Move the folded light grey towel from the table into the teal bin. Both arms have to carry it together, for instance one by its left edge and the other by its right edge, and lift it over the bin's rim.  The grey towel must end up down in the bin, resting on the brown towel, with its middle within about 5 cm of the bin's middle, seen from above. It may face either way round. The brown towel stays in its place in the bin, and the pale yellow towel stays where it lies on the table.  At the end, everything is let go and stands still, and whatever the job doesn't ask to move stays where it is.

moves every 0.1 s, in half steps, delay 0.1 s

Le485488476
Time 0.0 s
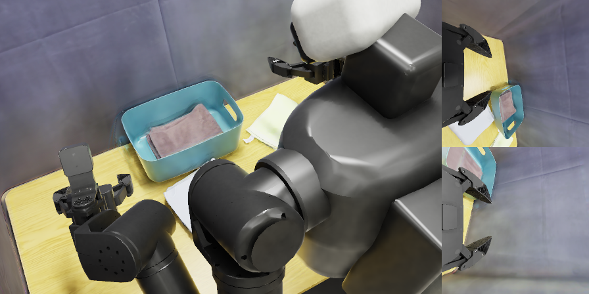C552 R534690480435524572574501567093e624686364 L431694378473558577595502532092e503684283

Le471476454
L495502489e466468443
L495502489e466464443
L492502490e466462446
L492504490e467458449
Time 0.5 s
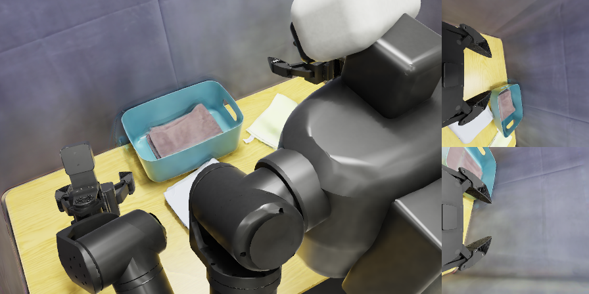C552 R534690480435524572574501567093e624686364 L432694380474557578595501531092e497678274

L484502484495498504500e462450443
L481500482495496504500e457442439
L478498485497496505500e459440443
L482500488497496505500
L492498494
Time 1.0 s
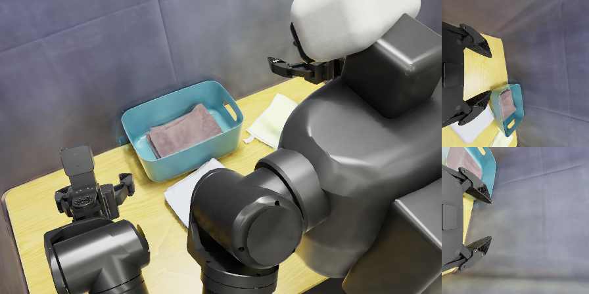C552 R534690480435524572574501567093e624686364 L432694379474558577595502531092e491670264

L497496501
hold
hold
hold
hold
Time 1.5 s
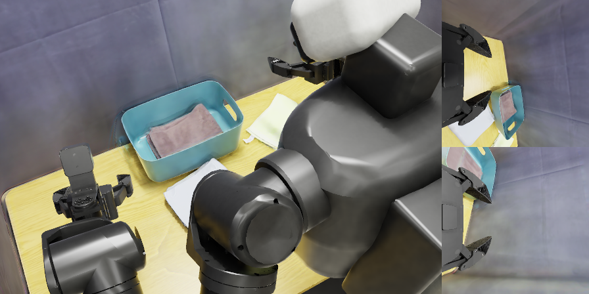C552 R534690480435524572574501567093e624686364 L431694378472558576595503532092e489668262

hold
hold
R493508486494498498500 L508506503499498494500
R487518472489498495500 L517514504496498492500
R477522455485498494500e517496514 L527518511493496488500
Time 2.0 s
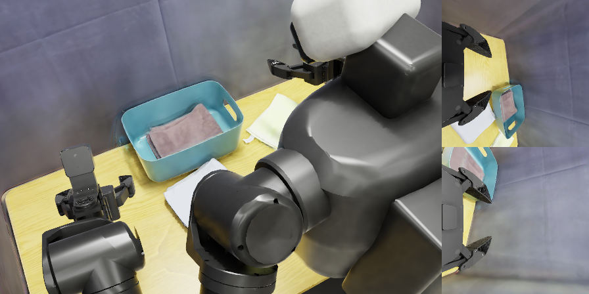C552 R533692478435529570574503567093e624686365 L432696378474561575594501533092e488669264

R469528445480496494500e519498522 L536524515494496484500
R470528444481494492500 L533518520496496485500e485524536
R471524447481494492500 L532520517493494486500e484522538
R468526444478494493500e487506520 L532524514493496486500
R468522447480496494500e487506523 L532522517496496485500
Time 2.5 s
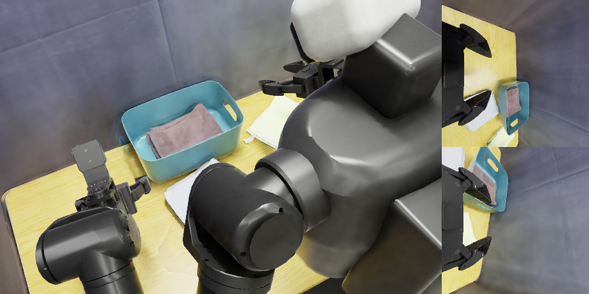C552 R526701463435547560572511568093e623686367 L442704380480570568592490538092e486675273

R470524448481496492500 L532524517493496486500
R469526445480496494500 L534522521494496484500e485514536
R468524447480496494500 L532524517494494484500
R469526445478496493500e462508513 L533528512491494484500
R466524446479496495500e461506512 L537526517492496483500e474490499
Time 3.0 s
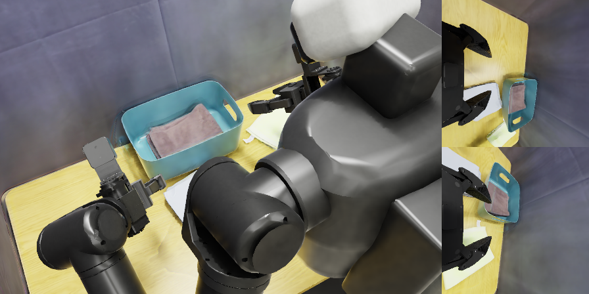C552 R519709450438561549571518568093e615688369 L450711381486577562588482544092e486680281

R473530450480494494500 L535528516492496483500e462476477
R471532447478496493500 L538538504488498485500
R468530447478496493500 L544538506490498483500
R471532449480496491500 L539532510490496483500e471482490
R474534449480496491500 L537528513491496484500e467480492
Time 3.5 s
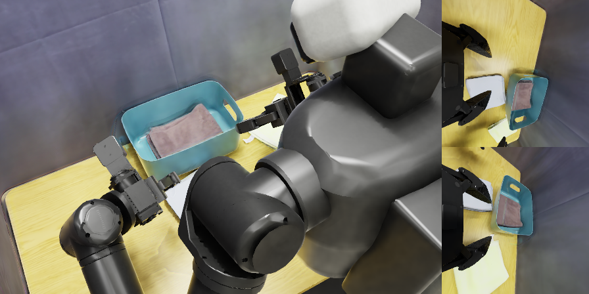C552 R511717434441575532570527566093e606690372 L459719385496584555581471551092e480677281

R470534444477494492500 L539534507488498485500
R471534447477496492500e489500527 L540532508490496483500
R473532450480496494500 L534526514493496486500
R478530454483496493500 L530522513495496487500
R479522459486496493500e494500520 L525516512495498489500
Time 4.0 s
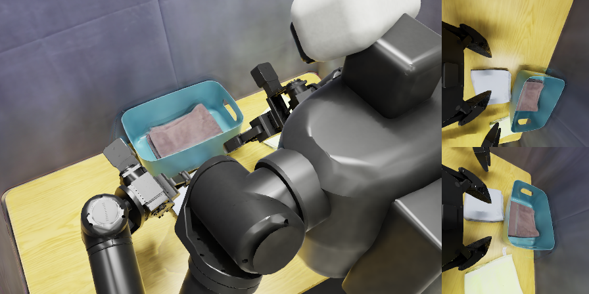C552 R505726420446583514570535563093e602690377 L468727386506588547575465557092e477676282

R482518469489496495500e502500526 L521512512497498491500
R490518476491496496500 L517508511497498493500
R492514480492498497500 L513506509499498494500
R491510484495500497500e512498525 L510504509
R493506486495500497500e520498535 L509504508499500497500
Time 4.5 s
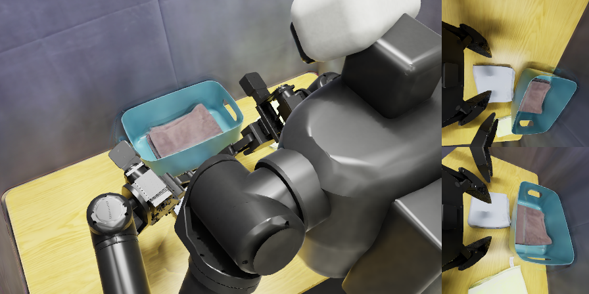C552 R501729414448585506570538560093e602690381 L472730387510589545572463559092e477678284

R498508489498496496500 L507502507498500496500
R495506489497498498500 L506500509
R496506492e515496527 L503500507501498498500
R494506491496500499500e521494536 L504502508
R498508489 L506502506499500497500e492496502
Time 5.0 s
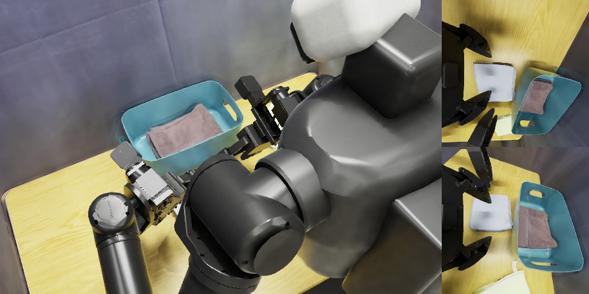C552 R501730412449586504570539560093e605689386 L474731388511589544570462560092e477678285

R497504493 L505502503e488494499
Re504498512 L499498504
Re504498512 L498496506
L498496506
L498496506
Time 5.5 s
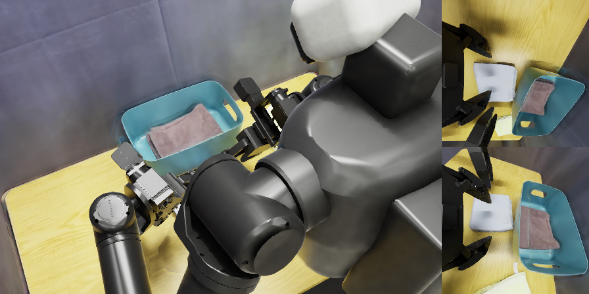C552 R500731411450587503570539560093e607689389 L474732388513589543570461560092e476678285

L499496504
hold
hold
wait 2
R501512498 L503512502
R499524497 L505524503
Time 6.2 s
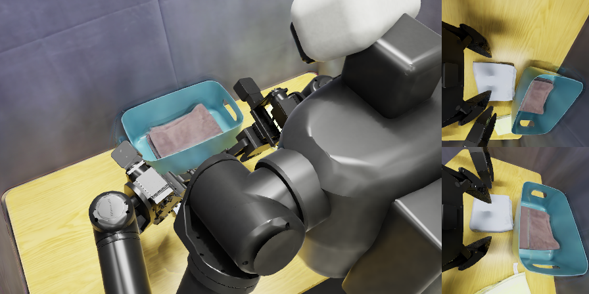C552 R500731411449586503570539560093e607688390 L474732388512589543570461560092e477678285

R503542495e522494522 L511540502
R502548494e525492527 L511546502
R505544496 L513544499
R502528494 L512532496
R501524498 L511526495
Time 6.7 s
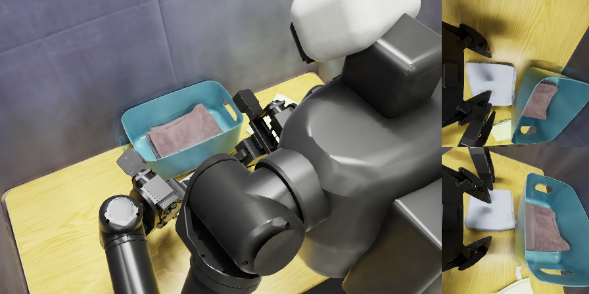C552 R500741410449586503570539560093e611687393 L475741390512589544570461560092e480680287

R501524498e509494518 L509526494
R502520497e510494521 L509524494
R502516497 L509522494
R501512498 L507518493
R502510501 L507514493
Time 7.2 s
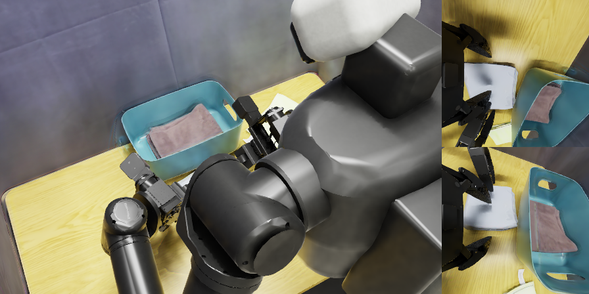C552 R500745409449586503570539560093e612687395 L476745391512589544570461560092e481681287

R502510501 L507514493
R500510500e504496515 L507516493
R500512500e505494518 L506518494
R501508498 L506514494
R501504498498500499460 L506508494498502499460
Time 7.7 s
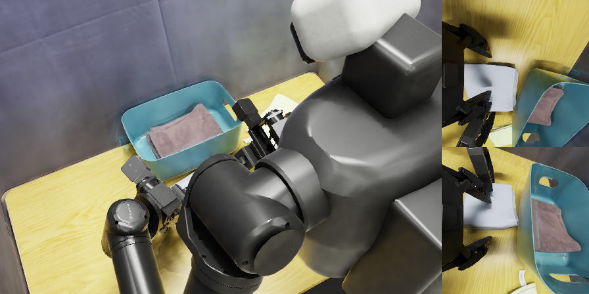C552 R500747410450586503570539560093e613686397 L476747390512589544570461560092e481681287

R502502501500500500460 L503506495498500499460
R501500503501500498460 L503504495498500499460
R501500503501500498460 L502502497500500500460
R501502498500500500460 L502504497500500500460
R501504496500500500460 L505504496498500499460
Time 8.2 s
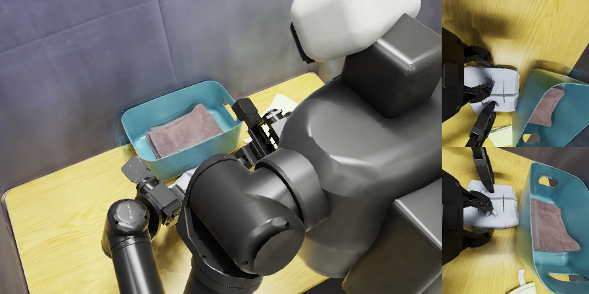C552 R499747410450586503570539560046e613686397 L476747390512589544570461560046e481681287

R501502496498500499460 L505504496498500499460
R499500497500500500460 L504502498500500500460
R499500497500500500460 L504502498500500500460
L504502498
hold
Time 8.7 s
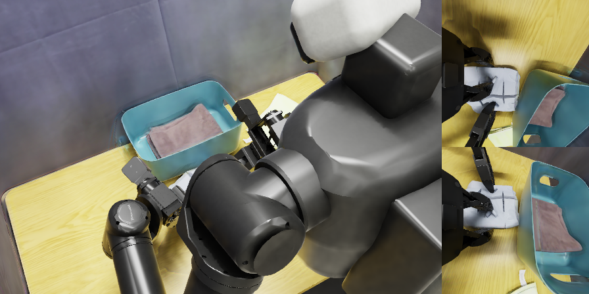C552 R500748410450587503570538560044e613686397 L476748390512589543570461560044e482681287

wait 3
R498490499 L503490499
R500480500 L502482501
R500450500501506503490 L499452504501508498490
R499426497501512503490 L494428508503512499490
R496414499501516503490 L487414515503516502490
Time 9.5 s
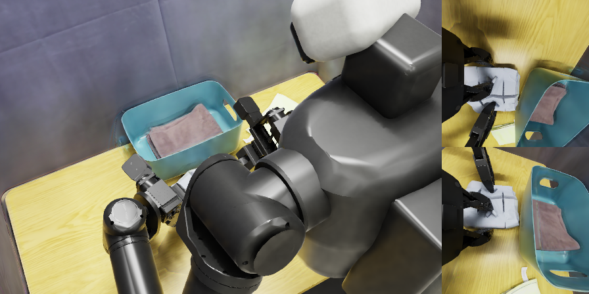C552 R501742408452587503572538558044e613686396 L478743389515590541571461559044e479680287

R497412498501516503490e501502491 L488412514503516502490
R497428501501514506490e505498503 L491428513503514502490
R497446501502508504490 L493446510503512502490
R499470502 L497470508503506502490
R497486505 L494486508
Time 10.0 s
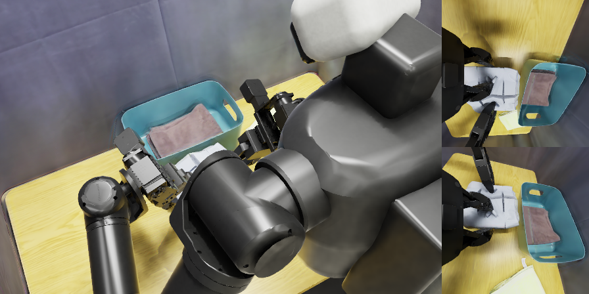C552 R502726407452587509578538550044e614687393 L476726390519590540577461550044e469675290

R497492505 L497492508e489494502
R497494505 L497492508e489494502
R497494505 L498492506
R497494505 L498492506
R497494505 L498494506
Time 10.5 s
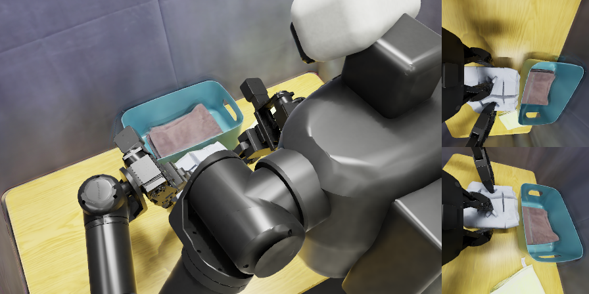C552 R502726407451587509578538550044e613687393 L476726390518589541577461550044e468675290

R498496503 L498496503
L499498502
hold
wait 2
R500482500500502500490 L499482502500502500490
R501464498500504500490 L499464502500504500490
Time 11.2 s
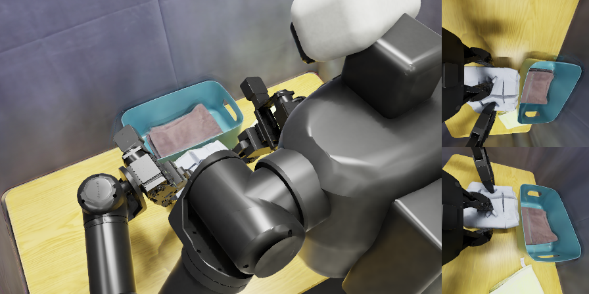C552 R502724407451587509578539549043e613687395 L476724391519589541578461549044e465673291

R498430503500506500490 L495432511499506502490
R496408509500508500490e478490543 L492408519499510502490e417434519
R483432537501506503490e481480571 L480432544502508501490e419438537
R477470555 L476470556
R479486563503502499490 L476488564
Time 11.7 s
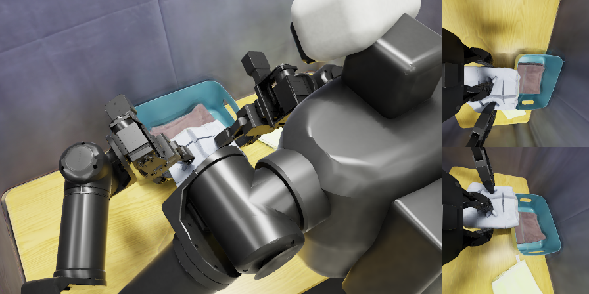C552 R499709413451587511580540545043e608684404 L473709398521589540580461545044e452664298

R477492566 L476492568e472482566
R476498568e490462575 L475498570e474478564
R473500569e493456582 L473500569
R485500543 L486500542
R485502543 L486500542
